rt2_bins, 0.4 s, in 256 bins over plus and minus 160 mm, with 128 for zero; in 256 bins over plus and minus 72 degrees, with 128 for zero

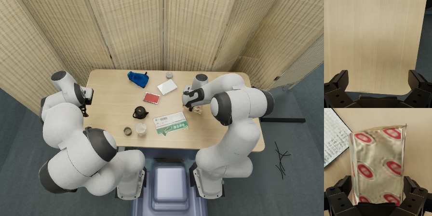R 460 -191 65, -4 2 -100, 90 -43 -4, 73. L 348 496 258, 0 0 -100, -100 -1 0, 85. Camera -141 31 1173, 47 1 -88, -1 -100 -1

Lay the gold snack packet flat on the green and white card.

0 87 202 128 127 128 158 37 128 128 128 128 128 128 0
